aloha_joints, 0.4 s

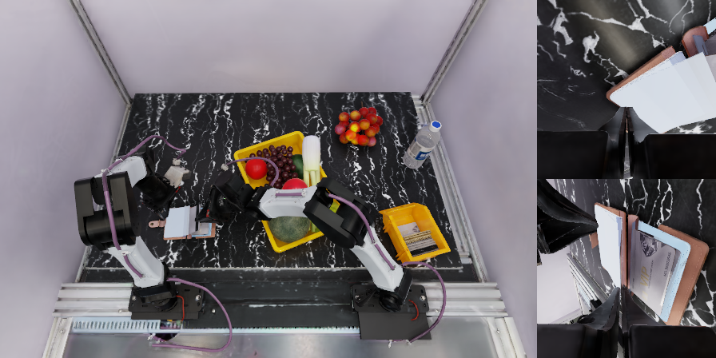R joints 60 130 84 9 -14 69, 229 233 47, 18 79 -58, 5 -60 -80, 1. L joints 11 100 57 -48 11 45, 252 351 16, 1 -19 -98, -55 -82 15, 0. Camera -172 14 963, 50 1 -86, 0 -100 -1
[0.194, 1.752, 0.996, -0.845, 0.193, 0.783, 0.00, 1.046, 2.267, 1.466, 0.155, -0.245, 1.211, 0.01]

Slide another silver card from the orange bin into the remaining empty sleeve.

[0.194, 1.752, 0.996, -0.845, 0.193, 0.783, 0.00, 1.052, 2.287, 1.498, 0.138, -0.237, 1.212, 0.00]
